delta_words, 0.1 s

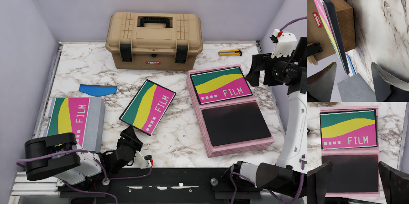R 370 625 457, -12 65 75, 99 0 16, 85. L -99 918 354, 45 45 77, -25 89 -38, 59. Camera 960, 0 87 49, 100 0 0

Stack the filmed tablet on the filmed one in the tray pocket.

R right 0 tipaway 0 open 1 L right 5 up 13 away 5 tipaway 2 ccw 1 tipright 3 open 1
